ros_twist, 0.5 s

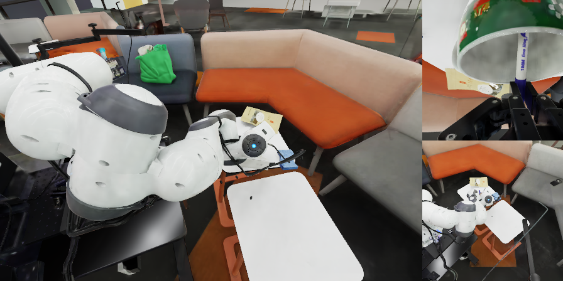R 571 18 111, 37 66 -66, -86 51 3, 13. Camera 220 -542 738, 20 69 -69, 94 -34 -6

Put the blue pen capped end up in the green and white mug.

twist: {linear: {x: 0.000, y: -0.002, z: -0.019}, angular: {x: -0.01, y: 0.00, z: 0.00}}
gripper: {position: 0.000}
